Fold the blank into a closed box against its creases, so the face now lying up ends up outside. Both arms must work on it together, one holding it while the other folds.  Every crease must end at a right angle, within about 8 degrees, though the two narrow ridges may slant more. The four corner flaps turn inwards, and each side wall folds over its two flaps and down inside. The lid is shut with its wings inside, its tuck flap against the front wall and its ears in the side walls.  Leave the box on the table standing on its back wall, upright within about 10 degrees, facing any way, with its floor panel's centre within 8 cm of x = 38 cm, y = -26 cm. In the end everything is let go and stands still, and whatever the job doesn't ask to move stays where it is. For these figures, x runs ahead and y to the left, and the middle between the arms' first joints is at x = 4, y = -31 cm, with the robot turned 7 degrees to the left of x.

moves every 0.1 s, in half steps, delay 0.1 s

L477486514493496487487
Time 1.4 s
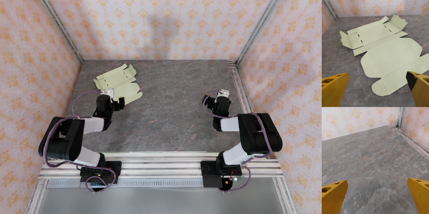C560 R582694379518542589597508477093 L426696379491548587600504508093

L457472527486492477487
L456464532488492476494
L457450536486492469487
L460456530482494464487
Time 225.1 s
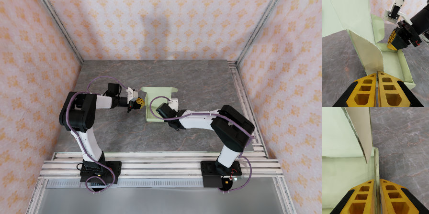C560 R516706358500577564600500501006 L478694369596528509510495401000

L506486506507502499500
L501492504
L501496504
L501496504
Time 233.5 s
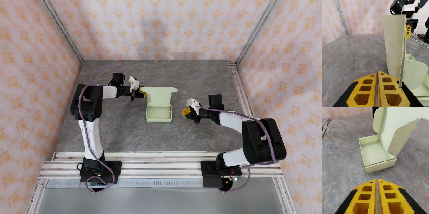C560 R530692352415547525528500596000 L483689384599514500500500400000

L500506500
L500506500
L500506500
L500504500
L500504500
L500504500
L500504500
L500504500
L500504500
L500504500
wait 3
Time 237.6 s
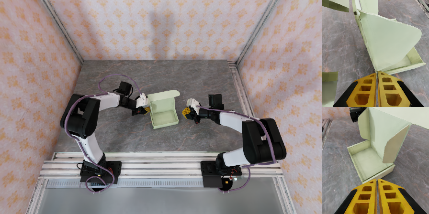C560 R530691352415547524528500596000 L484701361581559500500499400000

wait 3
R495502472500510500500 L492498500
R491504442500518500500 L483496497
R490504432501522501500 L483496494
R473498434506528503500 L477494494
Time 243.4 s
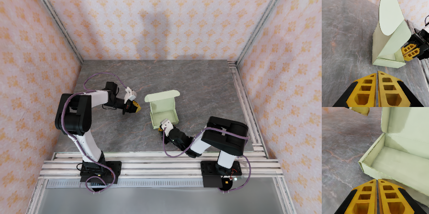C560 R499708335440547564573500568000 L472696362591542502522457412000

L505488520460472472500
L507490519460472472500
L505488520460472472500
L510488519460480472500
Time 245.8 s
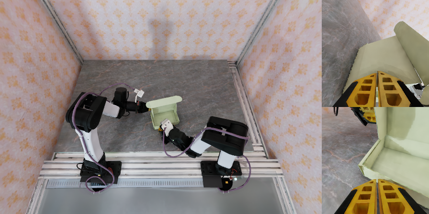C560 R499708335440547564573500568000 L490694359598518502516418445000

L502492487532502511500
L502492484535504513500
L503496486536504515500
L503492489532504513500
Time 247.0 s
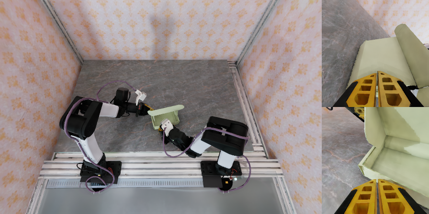C560 R499708335440547564573500568000 L490694356596528503521434428000

hold
hold
hold
hold
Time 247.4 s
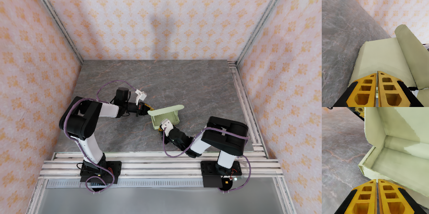C560 R499708335440547564573500568000 L491693356596528503522435427000

hold
hold
hold
hold
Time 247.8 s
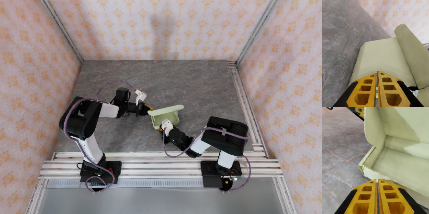C560 R499708335440547564573500568000 L491694356596528504522435427000

L506504489508498506500
L512510478517496512500
L513512476527498516500
L510510487534502520500
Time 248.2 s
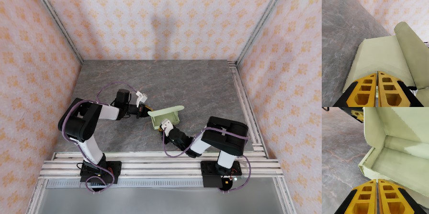C560 R499708335440547564573500568000 L492694353595531504524438425000

R513496485497490497500 L504512499538504522500
R527494471494478494500 L500518497536506526500
R548478457496472493500 L499524493533508526500
R555456459497470494500 L499528490531510526500
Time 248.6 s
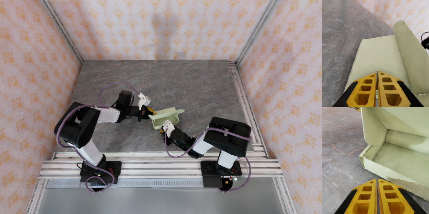C560 R503709333438551560570500572000 L493694351592538508526454415000

R542458463499474496500 L497524494525510523500
R533462474497476491500 L497524494525510523500
R532478481495478486500 L499520493525510523500
R530488485493480484500 L500514497524510519500
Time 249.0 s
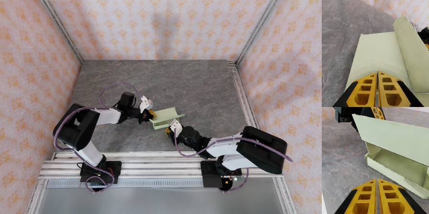C560 R510698329431549553562501579000 L494698349588547509525470408000

R523486486495482486500 L499512499519508517500
R514486486493482487500 L499512501518508516500
R509476492496484490500 L499512501515506516500
R504468499499486496500 L500508503512506513500
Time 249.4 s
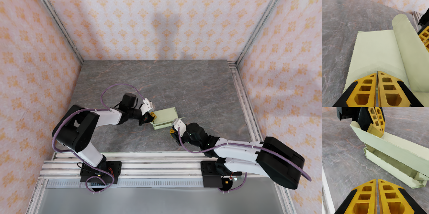C560 R515697328431555547557501582000 L494700348585552510523480405000

R501468499500488497500 L498506504511506512500
R501470499500488497500 L500504506511506509500
R497470500503490500500 L501506504517508514500
R493470501504494502500 L503508503524512519500
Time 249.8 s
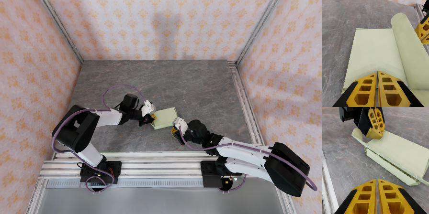C560 R516696328431558544555501584000 L494701348583555511522485404000

R493474501506494503500 L503506503521510516500
R490472504506496503500 L501502507514506512500
R489468505507496504500 L498498510508504509500
R489468505507496504500 L498496510506502506500
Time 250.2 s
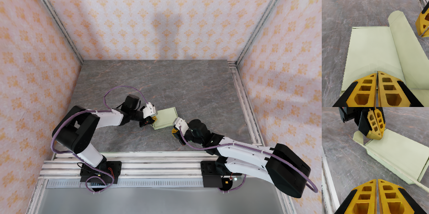C560 R516697327432559543554501584000 L494702347580558512519494402000

R490470507506496506500 L500494508504502504500
R494482503 L501494507
R497496500 L501494507
L501496504
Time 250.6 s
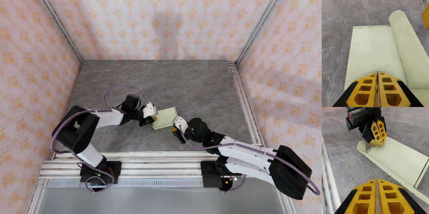C560 R515693328429556543552500585000 L494702348579560512518496402000

hold
hold
hold
hold
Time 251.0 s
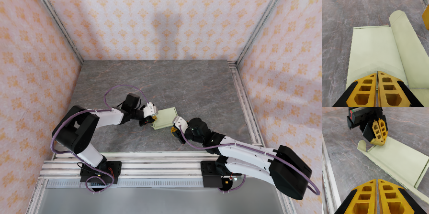C560 R515693328429556543552500586000 L494702348579560512518497402000

hold
L500500500
L500502500
L500502500
L500504500
L500506500
L500506500
L500508500
L500508500
L500508500
L501510501
L500510500
L500512500
L499514499
L499516496
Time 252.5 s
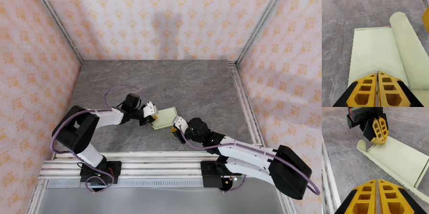C560 R515693328429557543552500586000 L494701349580559513518498402000

L497518494
L497518494
L496516493
L497510494
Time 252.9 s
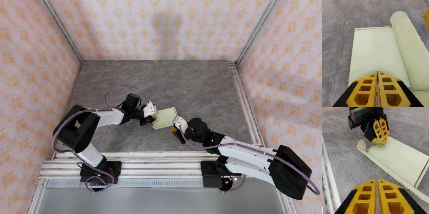C560 R515693328429557543552500586000 L494702349579559513518498402000

L499506496
L499504496
L499504496
L500500500500500500500
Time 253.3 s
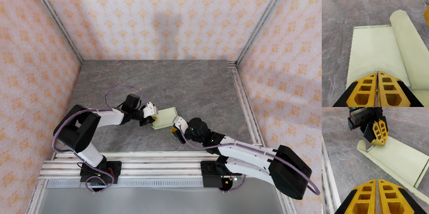C560 R515693328429557543552500586000 L494703349579559513518498402000

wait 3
R508490509500488497500
R518482516499474493500 L500502500
R524478519497462489500
R524488502493450484500
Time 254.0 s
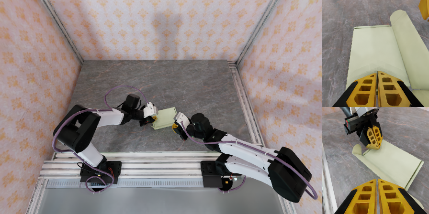C560 R517689333428555543551499586000 L494703349579559513518498402000

R521510491489440480500
R520526486488438479500
R517532489486436480500
R517530489488438481500
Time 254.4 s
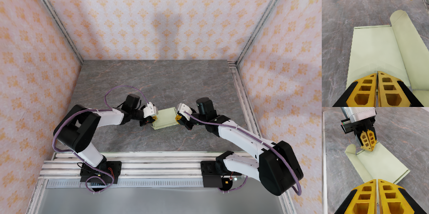C560 R521686342426563526530496595000 L494703349579559513518498402000

R512542478489452488500
R506556463489466494500
R505562439486476497500
R507560435486484497500
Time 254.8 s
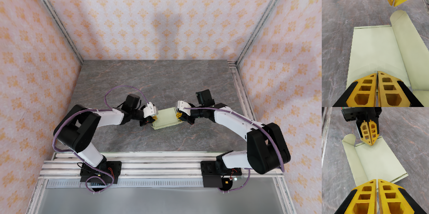C560 R522690345426566514514495599000 L494703349579559513518498402000

R511556434487490498500
R513550441492492500500
R511542451494492503500
R509534461497492503500
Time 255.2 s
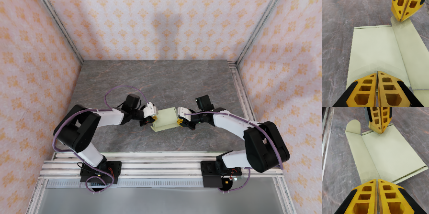C560 R524697339428568510512499599000 L494703349579559513518498402000

R505520468498494504500
R503514472496494504500
R510500479494494503500
R520488486494494503500
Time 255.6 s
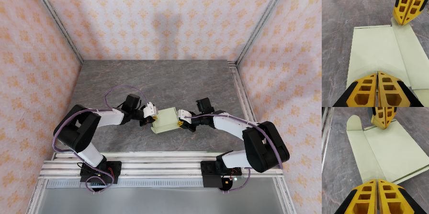C560 R524699338427568510511497599000 L494703349579559513518498402000

R528490492494484506500
R531494492493474510500
R531504486488464511500
R533516474484456512500
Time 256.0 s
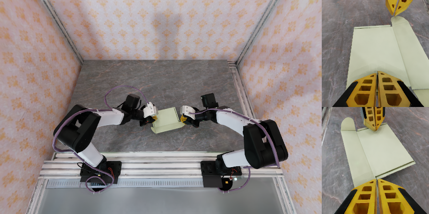C560 R529697345425566512509492599000 L494703349579559513518498402000

R518526458483464511500
R504532446484474510500
R490536438483482508500
R488540442481488507500
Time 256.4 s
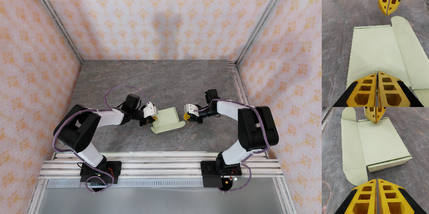C560 R533700348423564503497491600000 L494703349579559513518498402000

R490538443480490505500
R487534449483492505500
R485528456484494507500
R485530456484494507500
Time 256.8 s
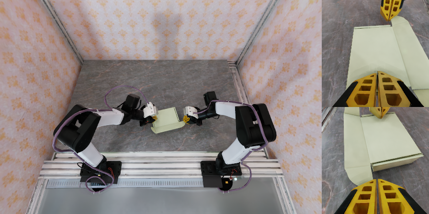C560 R533704346423564500494493600000 L494703349579559513518498402000

R488528456483494505500
R487526454483496505500
R485524453483496505500
R484524452480496505500
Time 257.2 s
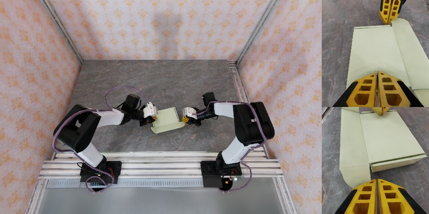C560 R532706346423564500493491599000 L494703349579559513518498402000

R487522452479498504500
R491518453479498504500
R494516453479498504500
R494514453479498504500
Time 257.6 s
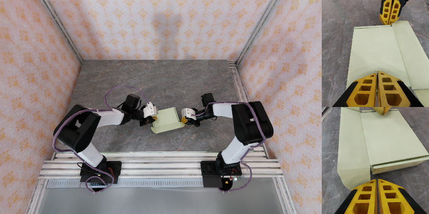C560 R531707346423564500493491599000 L494703349579559513518498402000

R494514453479498504500
R495514452479498504500
R497512459480498502500
R496506473486500503500
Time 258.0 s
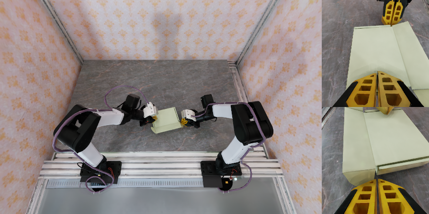C560 R530708343422563497492495600000 L494703349579559513518498402000

R498502483490500501500
R500502486492500500500
R502502490
R502502493
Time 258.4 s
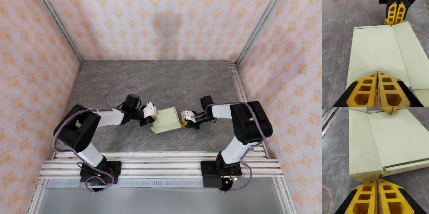C560 R530709341421562495492498600000 L494703349579559513518498402000

R502502496
hold
hold
hold
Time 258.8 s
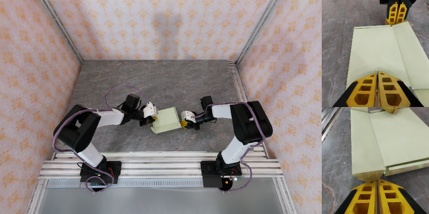C560 R530709341422562494492499600000 L494703349579559513518498402000

hold
R499498499
R497498497
R496496496
R496496496
R496492498
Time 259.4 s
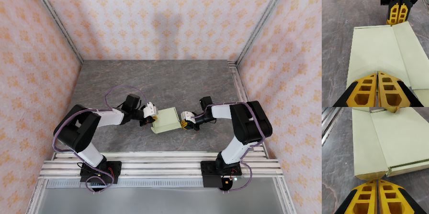C560 R529709339422562493492501600000 L494703349580559513518498402000

R497490500
R498490504507500502500
R498488507507500502500
R498488510510500502500
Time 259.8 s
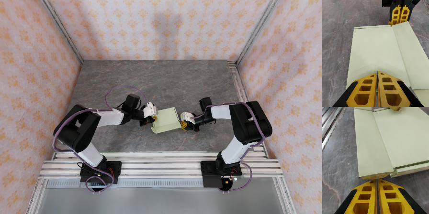C560 R529710338422562492492503600000 L494703349580559513518498402000

R498488510510500502500
R498488510510500502500
R498488510510500502500
R500488511507500502500
R498492510507500502500
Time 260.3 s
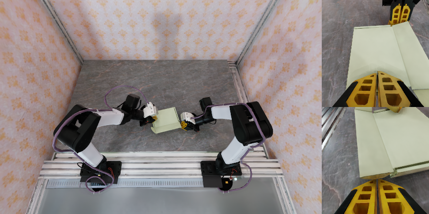C560 R529709338422562492492502600000 L494703349580559513518498402000

R500496508
R498498507
R500498506
R500498506
hold
